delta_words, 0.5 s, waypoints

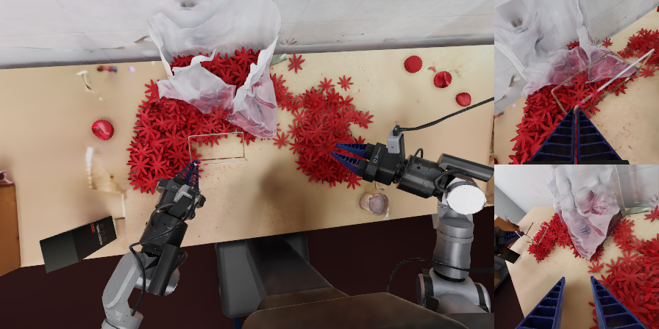R 314 694 74, -82 40 40, 56 49 67, 37. L -63 716 38, 34 35 87, 85 28 -44, 5. Camera 892, 10 99 5, 99 -10 0

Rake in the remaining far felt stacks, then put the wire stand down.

R left 7 down 6 near 33 tipnear 10 ccw 9 tipleft 14 L right 125 up 9 tipaway 14 cw 29 tipleft 4 close 5
